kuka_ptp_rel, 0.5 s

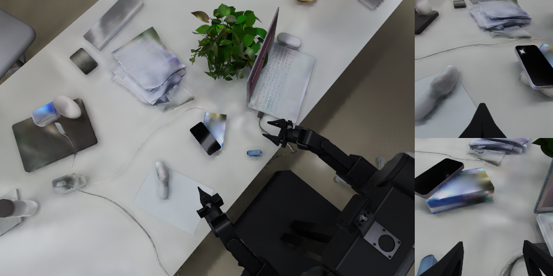R joints 10 12 0 -113 -14 13 36, 393 -191 129, 88 27 -40, 30 -95 1, 55. L joints -2 -11 -1 111 15 -12 -39, 437 189 170, 90 -27 -34, -29 -96 -1, 0. Camera 369 223 1244, 16 -19 -97, -75 -66 0

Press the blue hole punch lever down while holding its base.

R: PTP_REL {A1 3.38, A2 5.20, A3 2.64, A4 1.68, A5 -3.49, A6 8.06, A7 -4.38}
R: GRIP(55.5)
L: PTP_REL {A1 1.22, A2 -4.31, A3 -3.20, A4 -3.27, A5 6.06, A6 -8.62, A7 2.04}
